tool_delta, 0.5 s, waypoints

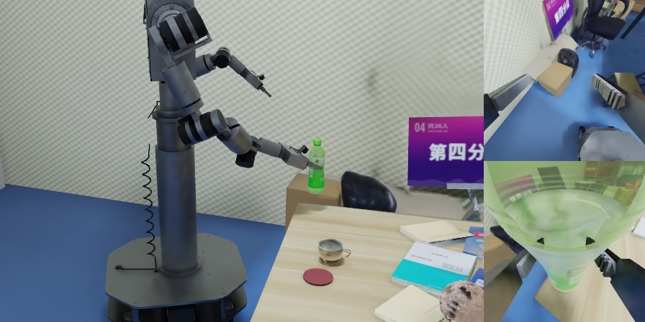R 283 727 1949, 88 41 23, 25 -1 -97, 50. L 122 600 2611, 72 68 14, 20 -1 -98, 78. Base. Camera 916, 0 34 94, 100 0 0

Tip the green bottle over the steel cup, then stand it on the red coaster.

R493497495501497501486 L500500500500500500500
